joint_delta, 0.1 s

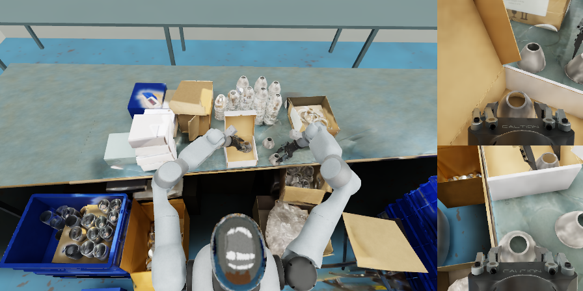R joints -129 -54 55 49 78 10 -68, 616 -314 34, 8 46 -88, 99 -17 1, 56. L joints -34 -83 85 -48 -89 23 26, 711 -145 39, 31 -64 -71, -90 -44 0, 62. Camera -90 46 1227, 56 -2 -83, -5 -100 -1

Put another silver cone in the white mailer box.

R502500500502500499501495 L497502498496498503499499
